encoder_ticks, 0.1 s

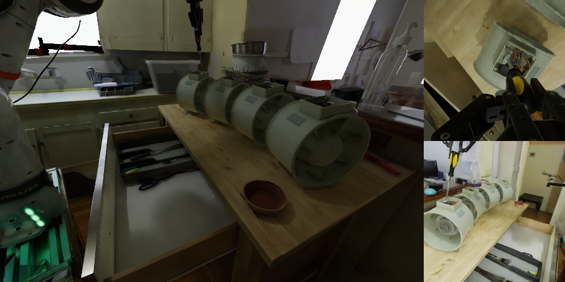R joints 11 29 2 -44 2 90 -112, 716 159 403, 27 11 -96, -79 -55 -28, 25. Camera 141 -597 321, 60 66 -45, 75 -66 3
2171,2382,2066,1549,2072,3070,770,25

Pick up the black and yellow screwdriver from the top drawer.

2170,2378,2065,1543,2071,3071,768,0
